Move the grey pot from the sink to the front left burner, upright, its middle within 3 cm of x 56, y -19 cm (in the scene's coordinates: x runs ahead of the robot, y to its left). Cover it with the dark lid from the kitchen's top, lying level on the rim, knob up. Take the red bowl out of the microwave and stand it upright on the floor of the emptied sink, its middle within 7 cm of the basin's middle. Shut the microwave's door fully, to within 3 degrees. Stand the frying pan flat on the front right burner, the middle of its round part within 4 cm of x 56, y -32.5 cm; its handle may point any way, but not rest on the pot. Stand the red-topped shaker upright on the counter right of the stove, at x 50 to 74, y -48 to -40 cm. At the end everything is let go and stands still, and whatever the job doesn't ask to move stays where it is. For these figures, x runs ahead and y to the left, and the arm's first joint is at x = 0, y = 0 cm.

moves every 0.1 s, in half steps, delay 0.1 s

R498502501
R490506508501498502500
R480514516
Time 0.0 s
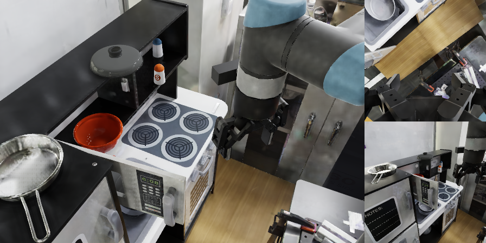C544 R533620358501600501591499541085

R465524524503494505500
R450536535504492507500
R436548544506488510500
R422558551507486512500
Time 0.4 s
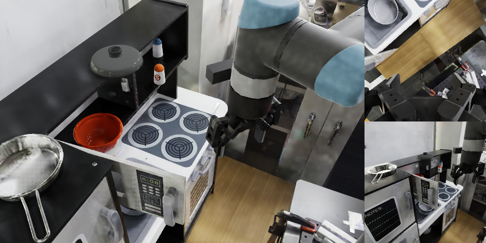C544 R530621360499600503591500542085

R410568556509484515500
R401578560510482517500
R392588562512480519500
R386596560514476520500
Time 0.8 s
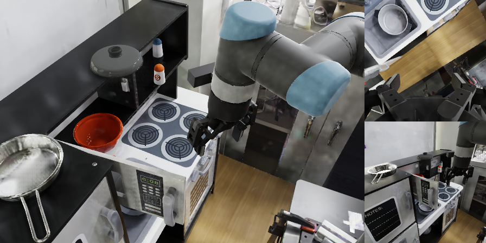C544 R518629368492599507588504548085

R383604557515476522500
R382608553517474523500
R381614547519472523500
R385616540519472523500
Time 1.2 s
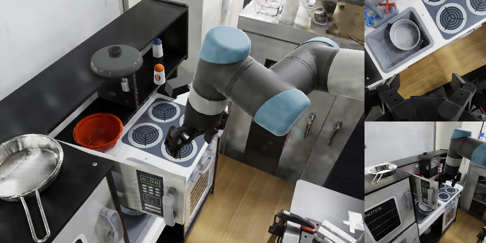C544 R504640375482598512582508557085

R389618530519470523500
R396620522519470523500
R402618513521470524500
R411616503520470526500
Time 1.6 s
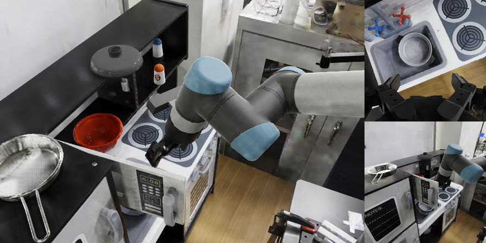C544 R490653380470594517574511567085

R419612494521470524500
R428606484521470524500
R438600476521472524500
R448594471521472522500
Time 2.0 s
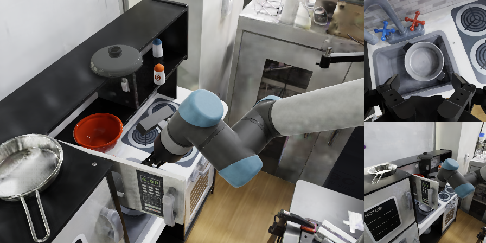C544 R481664381459589521565512575085

R457586465521474522500
R465578460520474519500
R474570456520476519500
R480562456518478517500
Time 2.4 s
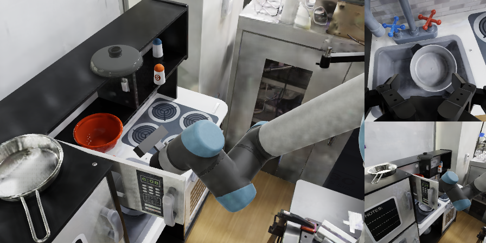C544 R473676378447582524554510584085

R486556455517480516500
R492548457515482514500
R496540460512484511500
R498534465510486511500
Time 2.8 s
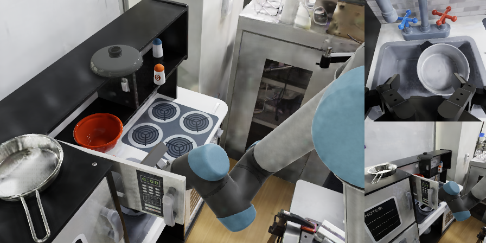C544 R471681374440576525547508588085

R501526469508490508500
R502520476505492505500
R502516482503494503500
R503512488
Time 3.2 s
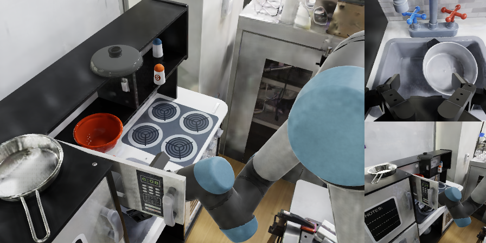C544 R471684370435572525542506591085

R504510491
R504508493
R503506495
R503506495
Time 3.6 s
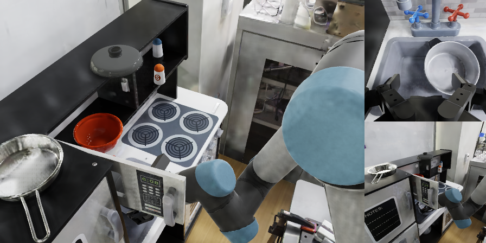C544 R471685369434571525540505591085

R503504497
hold
hold
hold
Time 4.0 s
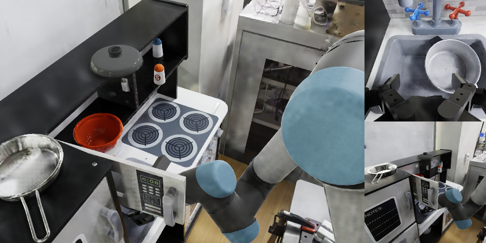C544 R471686369435572525540505591085

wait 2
R488502505500502500470
R477502511500502500470
R467504517498502500470
R460506519
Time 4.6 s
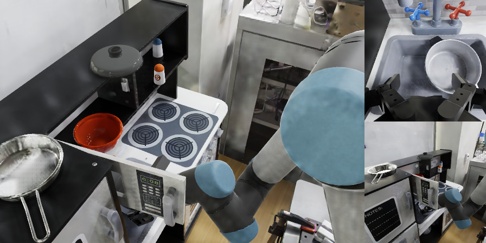C544 R470686369435572525540505591081

R456506520498500500478
R463506518500500500493
R465514516500500502484
R470522513500500502484
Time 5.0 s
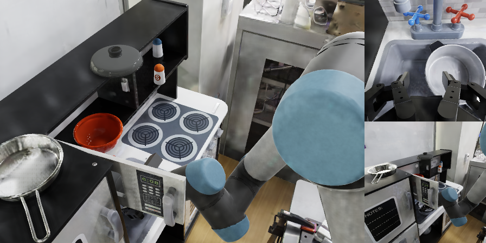C544 R466687371435572524540506591055

R470530513500500502484
R472534512
R470538511500500500491
R475532510
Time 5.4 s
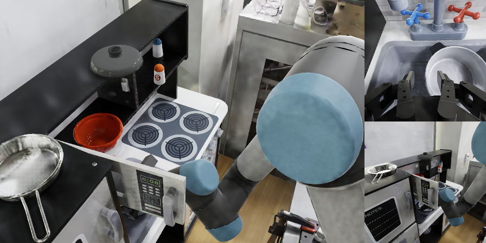C544 R462690372435572524540506591039

R479534509
R482536506
R486532505
R489528503
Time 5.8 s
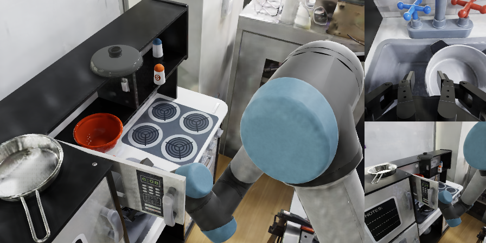C544 R460694373435572524540506591038

R493518504500502502462
R495510503500502502462
R495504503500502502462
R495500503
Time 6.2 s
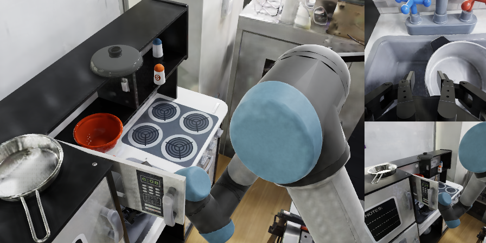C544 R459698373435572524541506591034

R497500503500500500470
R497498503500500500485
R498498501502500500493
R498498501502500500493
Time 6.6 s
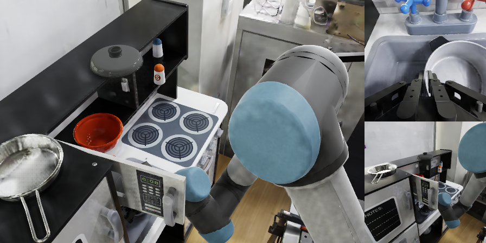C544 R459698373435572524541507591007

R498498501502500500493
hold
hold
hold
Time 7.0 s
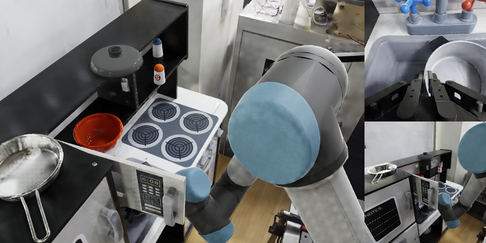C544 R459698373435572524541506591007

hold
R501464502500500494493
R504430501498500485493
R530394505496500476493
R554368507496500468493
R578370509496498466493
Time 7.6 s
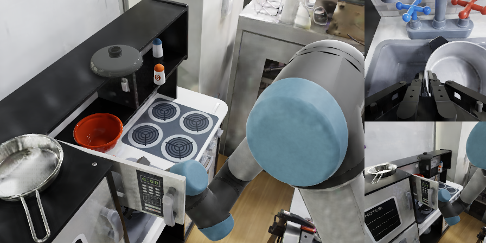C544 R460692373439576523541505591007

R598380512496500466493
R582412508498500475493
R560442507498500483493
R538466503500500492493
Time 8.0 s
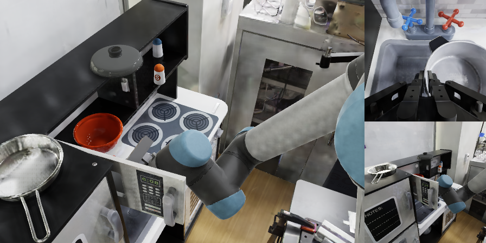C544 R469678374450584522541501591007

R522482503
R512490503
R508494502
R505496503
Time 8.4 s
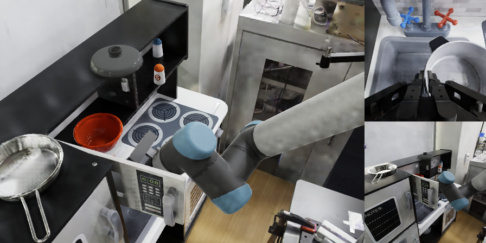C544 R472675375452585522541500591007

R503498503
hold
hold
hold
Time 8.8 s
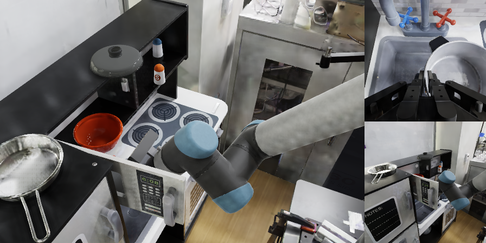C544 R473675375452585522541500591007

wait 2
R502502523500510500493
R520506587499532498493
R545510666499562498493
R574514733499588498493
R567512702500578500493
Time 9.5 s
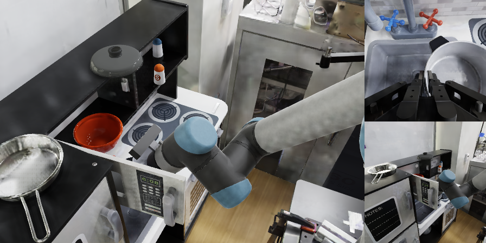C544 R475675384455585527552500586007

R582512708500582500493
R573508671502568500493
R556506623502548500493
R538504579502532500493
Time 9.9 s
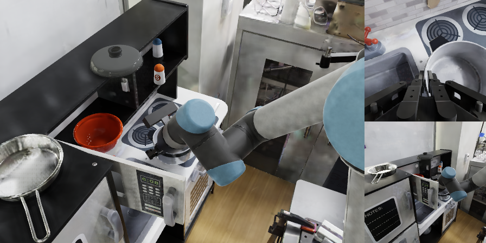C544 R484677408466585540577500564007

R520502544500518500493
R509502523500508500493
R503502511
R500502506
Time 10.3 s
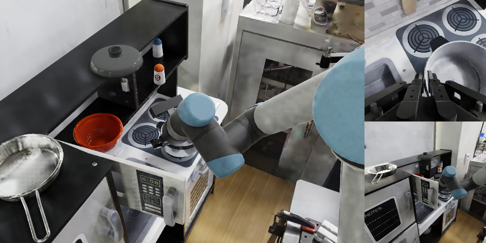C544 R488677415471585544583500556007

R499502504
hold
hold
hold
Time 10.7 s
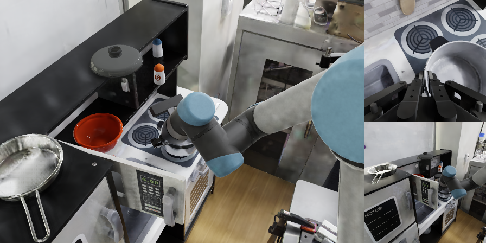C544 R488677416471585544583500556007

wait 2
R496510499
R492522500
R489528501
R489530501
R492528500
R494524499
